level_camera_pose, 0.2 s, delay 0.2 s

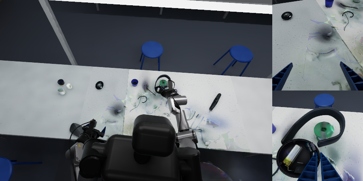R 274 1193 682, -12 68 72, 99 3 13, 6. L -255 1180 363, 29 57 77, 94 0 -35, 101. Camera 1309, 2 87 49, 100 -2 0
R569798420488568572599503513006 L436795341529557577594500465101

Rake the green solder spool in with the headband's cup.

R569807420487568573599503514000
